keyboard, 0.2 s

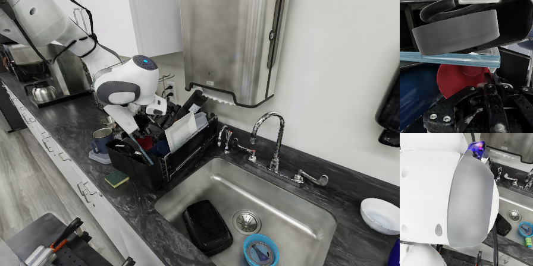R -268 411 685, -32 89 32, -70 -45 55, 5. Camera 740, -2 51 86, 100 3 0

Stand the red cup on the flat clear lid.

> d2 r12 w1 x5
